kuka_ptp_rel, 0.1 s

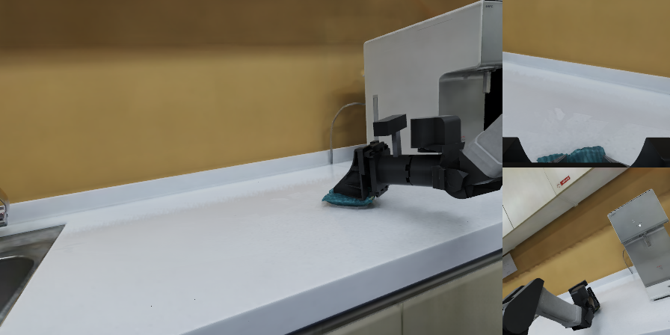R joints -3 131 81 48 -26 -5, 625 42 30, 92 39 -3, 39 -92 6, 41. Camera 103 449 211, 92 -35 -18, -37 -92 -10

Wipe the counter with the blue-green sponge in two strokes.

PTP_REL {A1 1.72, A2 0.36, A3 0.66, A4 -0.20, A5 1.67, A6 0.29}
GRIP(41.1)
